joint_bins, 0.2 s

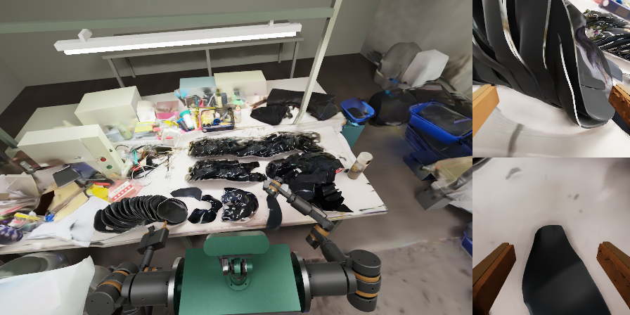R joints 143 -90 36 75 24 -97 -114, 563 -239 55, 34 -5 -94, -27 -96 -4, 53. L joints -43 -100 106 -144 23 29 -24, 358 430 90, 94 1 -35, 13 -94 33, 72. Camera -128 -4 1213, 65 -1 -76, -4 -100 -2

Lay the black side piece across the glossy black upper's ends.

121 133 137 141 137 131 128 186 128 128 128 128 128 128 128 254
